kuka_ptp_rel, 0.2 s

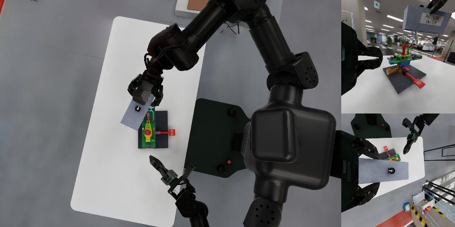R joints -118 -41 98 -103 -73 60 30, 512 -59 344, 24 42 -87, 96 -24 15, 78. L joints -65 78 -115 -125 -13 22 29, 436 193 120, 82 -49 -30, -34 0 -94, 0. Camera 368 57 1193, 2 -11 -99, -98 -22 1

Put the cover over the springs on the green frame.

R: PTP_REL {A1 0.42, A2 2.50, A3 1.24, A4 1.16, A5 3.40, A6 -3.55, A7 4.94}
R: GRIP(36.8)
